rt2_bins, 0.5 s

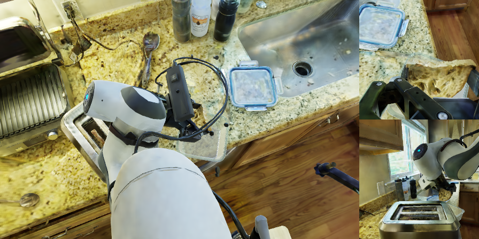R 475 -134 189, -6 -74 -67, -100 7 2, 78. Camera 216 6 883, 37 -10 -92, -26 -97 0

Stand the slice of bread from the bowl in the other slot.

0 139 187 168 119 128 164 29
